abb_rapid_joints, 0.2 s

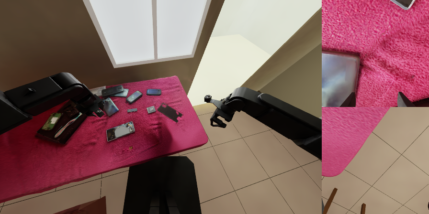R joints -28 54 48 -109 -55 10 87, 436 -273 112, 0 0 -100, 79 -61 0, 99. L joints 48 -56 -65 95 -42 -83 18, 477 369 85, -2 3 -100, -79 62 3, 41. Torso joints 61. Base. Camera 220 24 563, 53 -1 -85, 0 -100 1
T_ROB_R: MoveAbsJ [-27.6,54.4,48.2,-108.9,-55.3,9.6,86.9], vmax, fine, tool0;
T_ROB_R: g_MoveTo 99.4;
T_ROB_L: MoveAbsJ [47.8,-55.9,-64.8,94.9,-41.7,-82.7,17.7], vmax, fine, tool0;
T_ROB_L: g_MoveTo 40.5;
Set_torso [60.7];
Set_base [0.0,0.0,0.0];

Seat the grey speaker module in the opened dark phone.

T_ROB_L: MoveAbsJ [42.0,-49.5,-51.7,90.5,-16.2,-89.8,-9.5], vmax, fine, tool0;
T_ROB_L: g_MoveTo 44.3;
